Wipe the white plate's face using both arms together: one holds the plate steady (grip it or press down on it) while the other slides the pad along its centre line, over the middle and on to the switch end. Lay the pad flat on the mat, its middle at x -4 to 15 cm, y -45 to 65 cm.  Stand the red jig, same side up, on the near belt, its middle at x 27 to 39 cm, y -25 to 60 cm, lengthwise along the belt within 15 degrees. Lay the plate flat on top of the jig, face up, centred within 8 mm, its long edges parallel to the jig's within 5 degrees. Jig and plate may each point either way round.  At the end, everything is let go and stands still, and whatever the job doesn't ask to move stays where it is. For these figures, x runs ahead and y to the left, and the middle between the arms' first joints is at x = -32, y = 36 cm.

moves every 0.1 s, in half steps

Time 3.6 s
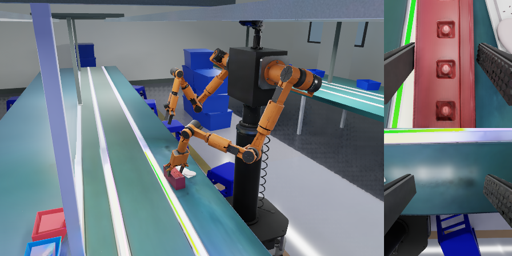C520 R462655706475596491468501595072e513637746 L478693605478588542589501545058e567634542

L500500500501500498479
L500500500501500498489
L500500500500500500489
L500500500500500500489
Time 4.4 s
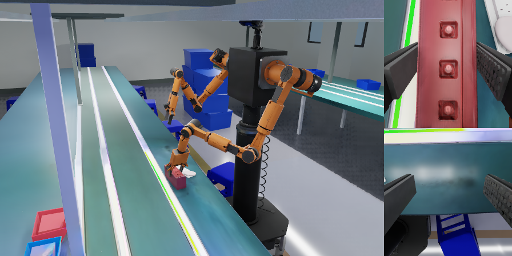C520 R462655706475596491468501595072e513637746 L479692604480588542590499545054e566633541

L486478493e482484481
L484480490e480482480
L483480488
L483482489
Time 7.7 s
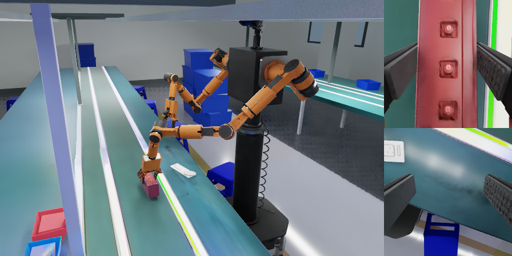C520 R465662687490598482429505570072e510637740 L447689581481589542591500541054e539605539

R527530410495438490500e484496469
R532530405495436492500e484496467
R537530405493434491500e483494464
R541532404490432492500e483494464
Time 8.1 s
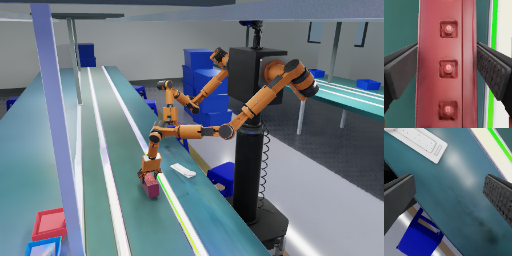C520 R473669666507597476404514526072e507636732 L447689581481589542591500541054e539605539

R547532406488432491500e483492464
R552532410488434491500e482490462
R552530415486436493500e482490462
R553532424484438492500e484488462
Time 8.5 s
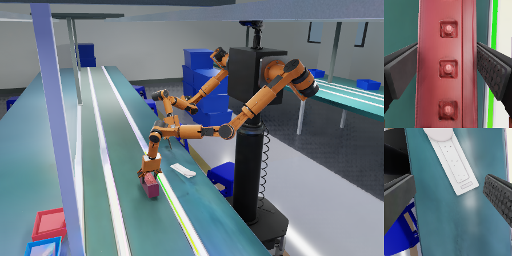C520 R484676647526593475406519473072e503633724 L447689581481589542591500541054e539605539

R551530429484442492500e482486462
R549530435486444493500e480484461
R547530442485448495500e481484463
R539528450483452494500e484484467
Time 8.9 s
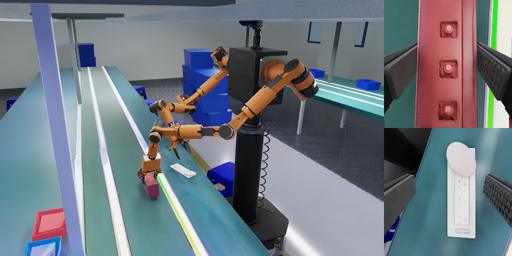C520 R495683634541588478427518434072e499630717 L447689581481589542591500541054e539605539

R533528457485458495500e484484469
R528528463486464497500e487484472
R522526470486466497500e489486472
R516524474486470497500e488486474
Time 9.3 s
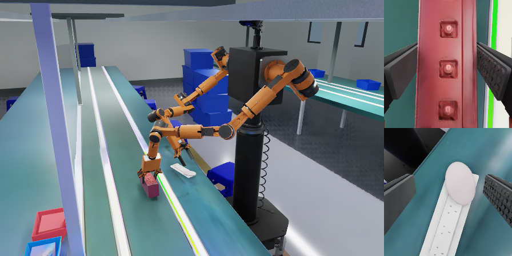C520 R501689627550585481449510415072e497627710 L447689581481589542591500541054e539605539

R510522478487474500500e490486479
R507520481489480500500e492488480
R504518484492484499500e494490483
R502514490494486500500e492490486
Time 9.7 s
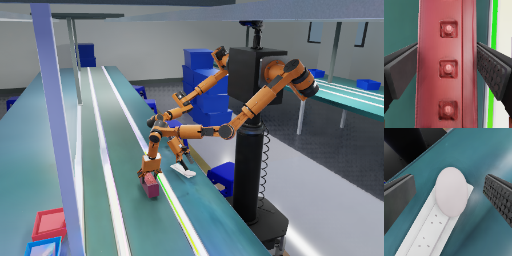C520 R502693623553583482463504407072e495625706 L447689581481589542591500541054e539605539

R500508494496492501500e495494492
R499506496497496501500e499498496
Re499498497
hold
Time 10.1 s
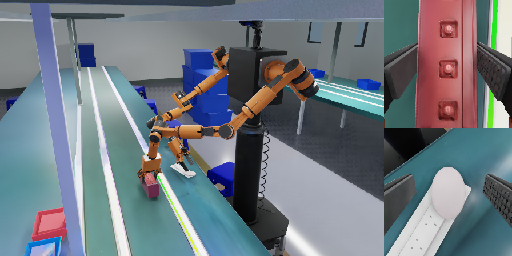C520 R502694622553583482466502406072e494624705 L447689581481589542591500541054e539605539

hold
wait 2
R499508502500494500491 L500506500
R499518504500490500491 L500510500
R499524504500490500493 L500512500
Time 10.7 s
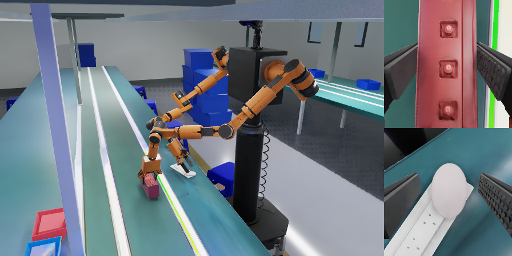C520 R502697623554583485470502405063e494623704 L447691581481589542591500541054e539605539

R499526504500492500500 L500514500
R499522502 L499514502
R500518500 L499512502
R500510500500500500493e512506491 L500510500e496492492
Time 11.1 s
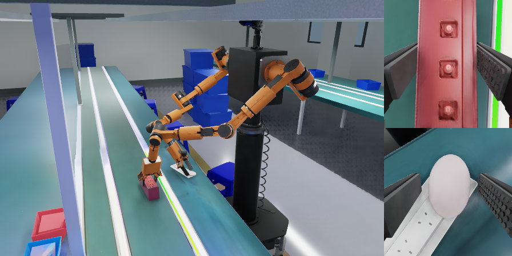C520 R501701623553583486473501404062e495623701 L447693581481589542591500541054e538604540

R500502500500500500493e511506493 L500508500e495490490
R502500501500500500488 L499506497
R502500501500500500493 L500508500
R500500500500500500487 L500504500502498501519
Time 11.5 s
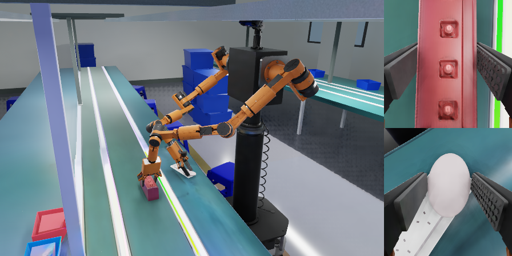C520 R501701623553583486473501404049e496624701 L446694581481588543591500541055e538603539

R500500500500500500491 L498502499502498501519
R500500500500500500492 L500502500500500500516
R500502500500500500494 L501502498499500497505
R500500500500500500495
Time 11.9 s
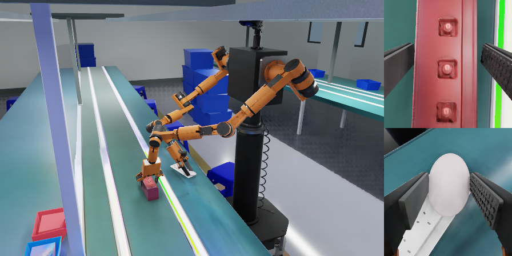C520 R501701623554583486473501404046e496624701 L446695581481589542591500541070e537603540

R500500500500500500495 Le504504495
R500502500500500500505 Le504504495
R499492502500502500500 L502492501e504504489
R499484502500504500500 L500482500e506504483
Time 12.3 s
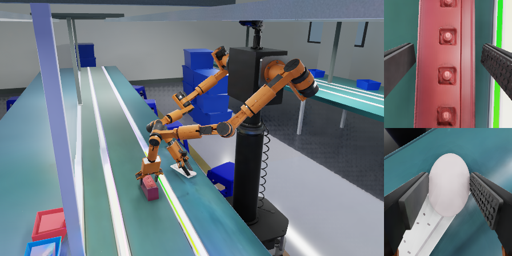C520 R501700622553583485472501404046e496624702 L446693583481588543591500541070e537602539

R497490501500508500500 L500476500
R497498503500512500500 L501476498
R497500503500514500500 L502476501
R495500502501516498500 L503476499
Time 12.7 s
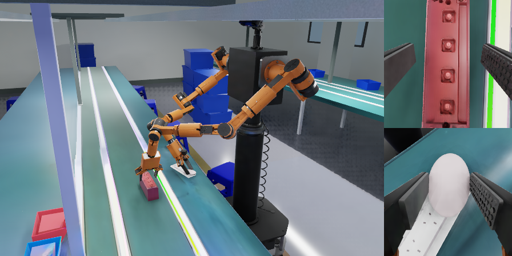C520 R501699623552583481463501407046e497626706 L446686583480588543591500541070e538603536

R494500504500520500500 L506480500
R494500506500520500500 L512484507
R494502506500520500500 L516486508e513510475
R494502504500520500500 L514486507e513508475
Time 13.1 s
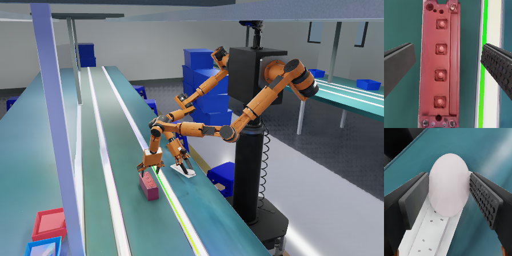C520 R500699624549583473449502414046e499630713 L448682584480588543591500541070e540604533

R499502504500512500500 L508492501
R496494505500512500500 L511492504
R494486504500518500500 L514486507
R494484506500520500500 L516484508
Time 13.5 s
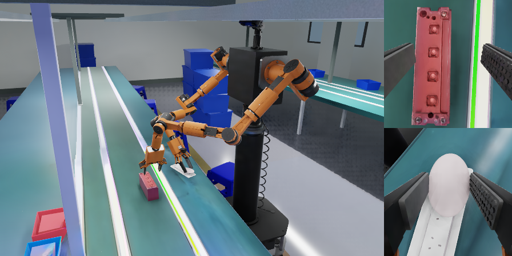C520 R499697625545583468439502420046e501632718 L451679586480588543591500541070e542606530

R494484506500520500500 L516486508
R494486506500520500500 L516486508
R494486504498520499500e523516525 L516484508
R494486504500520500500e523516523 L515486505
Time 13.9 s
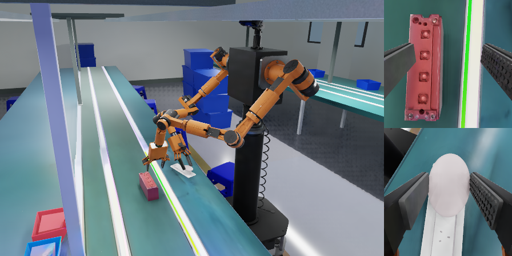C520 R497694626540583461428502431046e504635724 L455676588480588543591500541070e544608528

R496486505500520500500 L514486507
R497492503499510502500 L509492503
L502500501
hold
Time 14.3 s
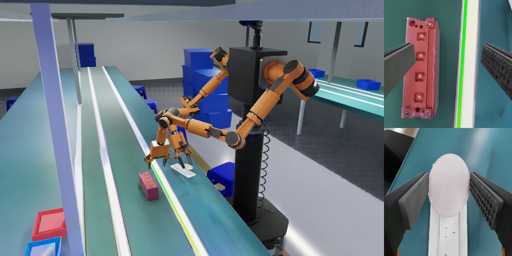C520 R497693626537583458423501436046e507636727 L456674589480588543591500541070e545609527

hold
hold
hold
hold
hold
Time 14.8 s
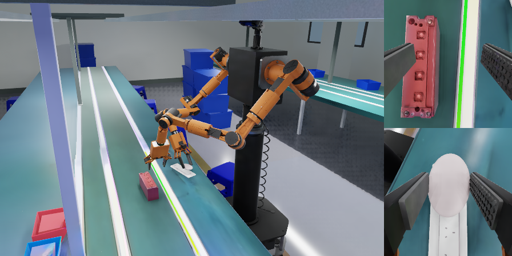C520 R497693626537583458423502436046e507636727 L456674589481588543591500541070e546610528

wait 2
L509510503e508510501
L532534516496498499500e523532508
L561560531491498495500e539556521
L587578547489496494500e558576534
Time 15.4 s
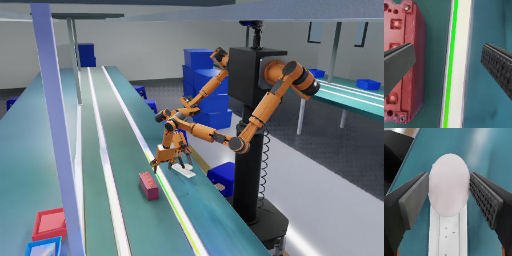C520 R497693626537583458423502436046e507636727 L466684593482590539590500543070e552618530

L603580557491492497500e577588539
L615570570494490498500e592590546
L615552570496486499500e600584551
L609532569499484502500e605576555
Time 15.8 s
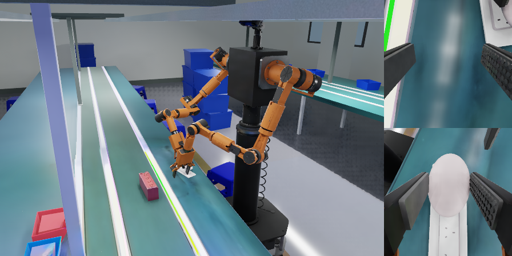C520 R497693626537583458423502436046e507636727 L489696607479592533585501552070e571635540

L597514561503480503500e602562552
L582502549506480502500e592546544
L560494533506484502500e571530534
L536494519504490501500e541516521
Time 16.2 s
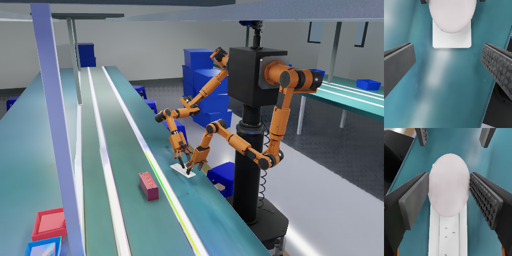C520 R497693626537583458423502436046e507636727 L504696616473591533578500563070e588645548

L512498507e514506509
hold
hold
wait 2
R500508500 L495508507
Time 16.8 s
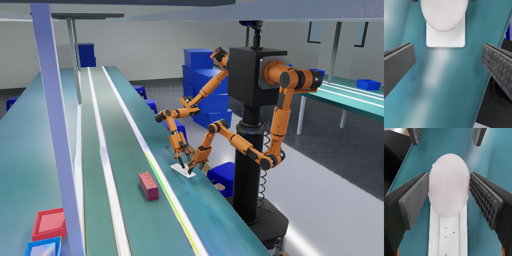C520 R497693626536583458423501436046e507636727 L505696617473590533577500564070e590645550

R503516499 L488516515
R503516499 L486518516e503502537
R502510501 L490510509e508504537
R502510501 L493510512
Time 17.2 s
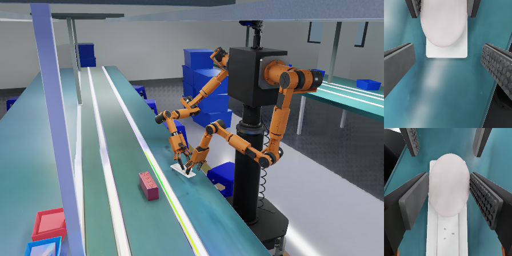C520 R497695626536583458423501436046e507637727 L502699620473590533577500563070e590646555

R503516499 L491514514
R503516499 L493518508
R502516501 L496520505
R502516501 L497516503e506502513
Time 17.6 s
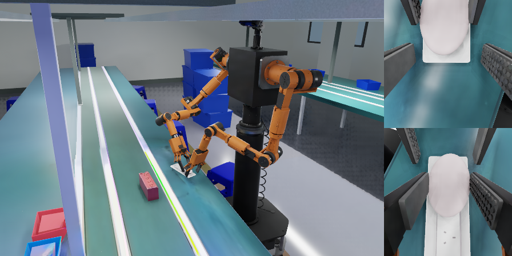C520 R497699626536583458423501436046e508637727 L501703621473590533577500563070e590646557

R502514501 L498512499e508502514
R500512500 L502504501501498498493
R500510500 L500498500500498500493
R501508498 L500496500500500500486
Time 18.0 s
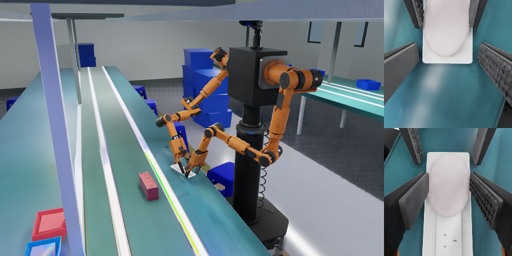C520 R497701626536583458423501436046e509638727 L501704621472590533577500564063e591646558

R500508500 L500496500500500500491
R500504500 L498496499500500500482
L500498500500500500487
L502500501500500500489
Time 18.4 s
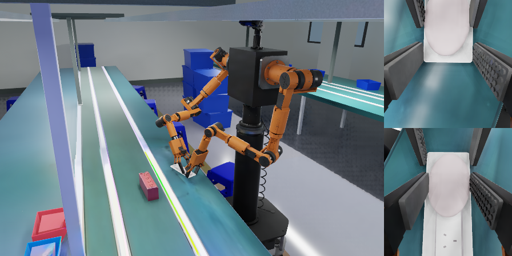C520 R497701626536583458423502436046e509638727 L501703621472590532577500564055e591646558

L502502501500500500489
L500500500500500500489
R492504510
R485504518
R482502521
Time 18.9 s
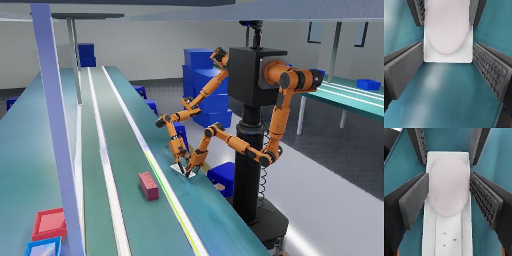C520 R496701627537582457423501436046e509637728 L501703621472590533577500564055e591646558

R480502525
R478504524
R480502525
R482504525
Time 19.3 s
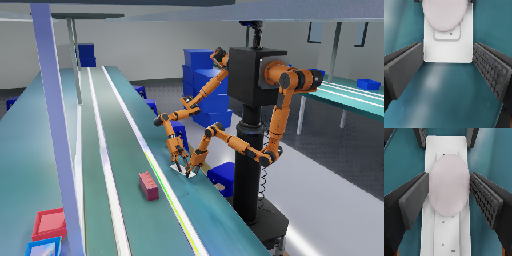C520 R492701631536582457423501437046e507637731 L501703621472590533577500564055e591646558

R481502523
R482502521
R483504524
R480504525
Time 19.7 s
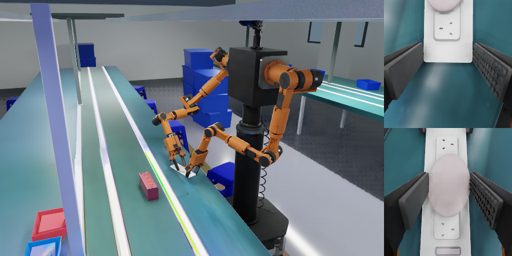C520 R488701636536582457423501437046e506636733 L501703621472590533577500564055e591646558

R480502525
R480502525
R480504525
R487502519
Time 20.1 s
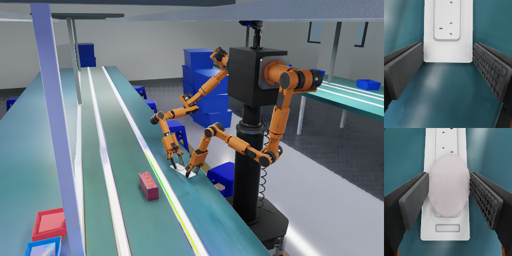C520 R485701640536582457423501437046e505635736 L501703621472590533577500564055e591646558

R487504519
R484504522
R481502523
R480502525
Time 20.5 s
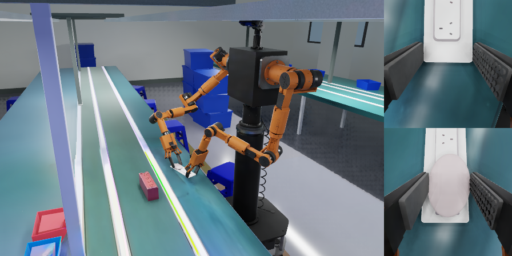C520 R481701644536582457423501437046e503634738 L501703621472590533577500564055e591646558

R482504525
R480504525
R480502525
R488502517
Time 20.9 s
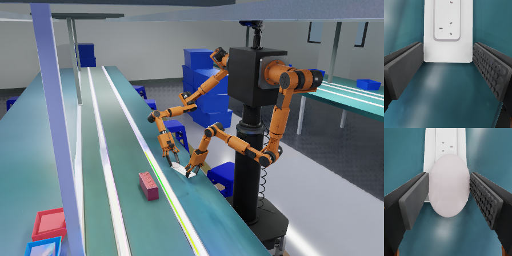C520 R478701648536582457423501437046e502633740 L501703621472590533577500564055e591646558

R488498517
R485492518
R484492522
R484490520
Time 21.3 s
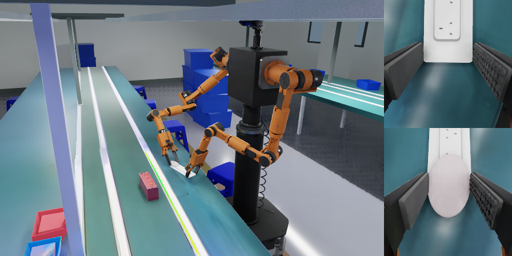C520 R475701653536583458423501436046e501632742 L501703621472590533577500564055e591646558

R484496522
R482500521
R484502520
R484500520
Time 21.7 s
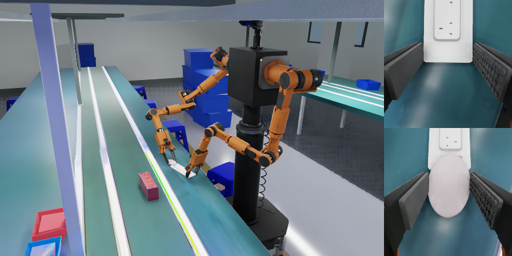C520 R472701657536583458423501436046e500631744 L501703621472590533577500564055e591646558

R484500522
R482502521
R485508518
R486512516
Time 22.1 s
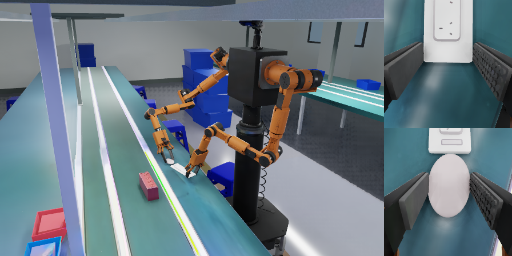C520 R468702662536583458423502436046e499630745 L501703621472590533577500564055e591646558

R490512511
R496512505
R499506502500500500527
R499500502500502500527
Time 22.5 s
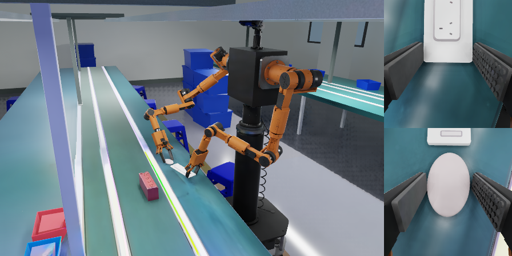C520 R467703663536583458423501436059e498629745 L501703621472590533577500564055e591646558

R497500501500500500521 L500496500
R500500500500500500506 L500490500
R500490500 L500482500
R500480500 L499476502
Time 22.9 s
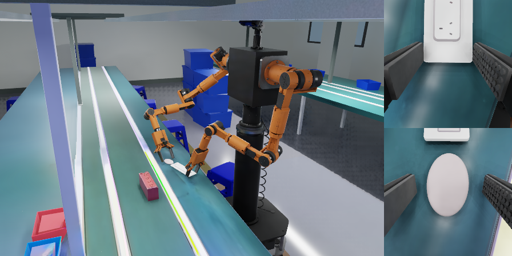C520 R467702663536583458423501437071e498629745 L502701621473591533577500564055e590646559

R497476501 L499474502
R496476505 L500472500
R495476507 L500472500
R493476508 L498474499
